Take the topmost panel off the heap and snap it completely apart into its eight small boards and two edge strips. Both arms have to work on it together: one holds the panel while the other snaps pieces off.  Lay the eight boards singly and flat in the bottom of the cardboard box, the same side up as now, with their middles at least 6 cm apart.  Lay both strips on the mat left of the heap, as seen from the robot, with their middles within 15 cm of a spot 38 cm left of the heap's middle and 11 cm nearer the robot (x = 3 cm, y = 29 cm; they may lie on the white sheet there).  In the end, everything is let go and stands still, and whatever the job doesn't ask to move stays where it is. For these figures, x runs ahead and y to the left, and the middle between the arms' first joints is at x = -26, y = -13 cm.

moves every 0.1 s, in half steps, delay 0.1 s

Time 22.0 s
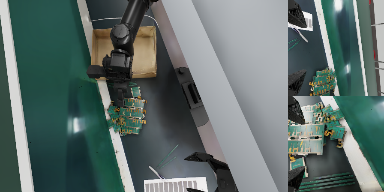C578 R470675279497595469508531595093e501608379 L530637204419558496496501600093e652599249

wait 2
L480516517494512498488
L458532530488524498488
L464530532492522497490e507482429
L466532533493522496485e499484420
L461538536489528496488
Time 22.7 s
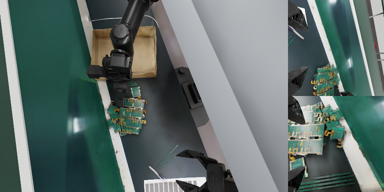C578 R470675279497595469509531595093e501608379 L522643208420559503511509599079e651598238

L467528531492522497491
L465530530492520497485
L455536534488526498488
L465528530492522497491
L465528529492522497485
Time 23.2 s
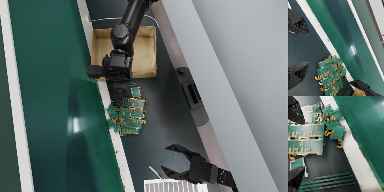C578 R470675279497595469509531595093e501608379 L513651216423562515531517593059e645599221

L456534532488526498487
L465528529491520497491
L465528530491522497485
L455536534488528498488
L467528525490520499491
